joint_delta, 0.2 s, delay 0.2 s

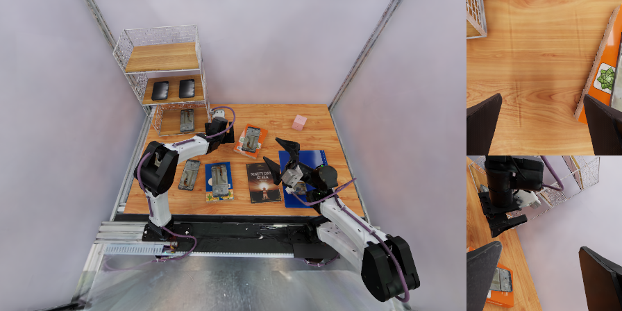R joints 18 52 15 53 -46 -46, 255 -121 280, 42 88 20, 39 -38 84, 84. L joints -30 111 72 -1 -19 -22, 460 85 91, 79 -9 -60, -3 -99 10, 84. Camera -114 11 864, 51 2 -86, 2 -100 -1

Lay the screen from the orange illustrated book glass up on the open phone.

R500500500501500500501 L451584679322525435501
